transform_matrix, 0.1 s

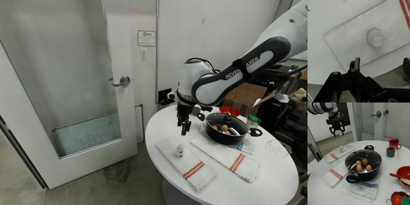R 666 279 181, 0 0 -100, -86 51 0, 66. Camera 346 692 602, 71 -52 -47, -58 -81 2
matrix: -0.508 -0.861 0.003 0.666 -0.861 0.508 0.002 0.279 -0.003 -0.001 -1.000 0.181; gripper: 0.066

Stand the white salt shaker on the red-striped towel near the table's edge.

done
